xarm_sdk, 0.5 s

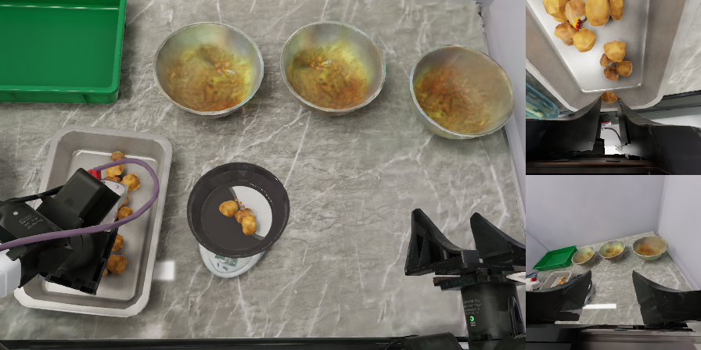R 175 -290 278, 100 2 4, 3 -97 -26, 82. L 146 198 59, 13 -3 -99, -29 -96 -1, 31. Camera 3 -10 848, 37 -8 -93, -2 -100 8
right.set_servo_cartesian([174.5, -290.5, 277.8, -81.2, -75.0, -97.3])
right.set_gripper_position(850)
left.set_servo_cartesian([146.0, 198.0, 59.0, -179.6, -7.9, -16.9])
left.set_gripper_position(322)

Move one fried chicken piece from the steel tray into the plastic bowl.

right.set_servo_cartesian([174.5, -290.5, 277.9, -81.1, -75.0, -97.4])
left.set_servo_cartesian([149.5, 195.4, 66.0, -179.9, -8.8, -16.5])
left.set_gripper_position(302)
